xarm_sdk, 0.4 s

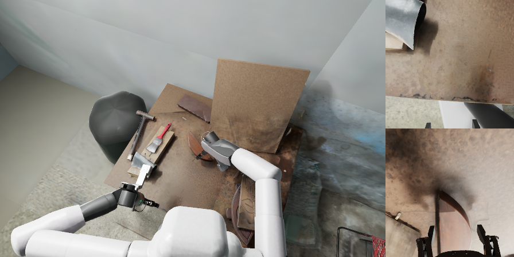R 536 -31 48, 16 13 -98, -64 77 0, 70. L 227 228 106, 5 -19 -98, -17 -97 18, 69. Camera 18 25 1260, 49 1 -87, 7 -100 2
right.set_servo_cartesian([535.8, -30.5, 48.0, -179.8, 12.1, -140.4])
right.set_gripper_position(845)
left.set_servo_cartesian([227.4, 228.2, 106.4, 169.9, -4.9, -9.3])
left.set_gripper_position(835)

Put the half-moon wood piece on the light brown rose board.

right.set_servo_cartesian([547.3, -19.9, 19.1, -179.9, 12.0, -140.4])
right.set_gripper_position(850)
left.set_servo_cartesian([227.4, 228.3, 106.3, 169.9, -4.9, -9.3])
left.set_gripper_position(845)
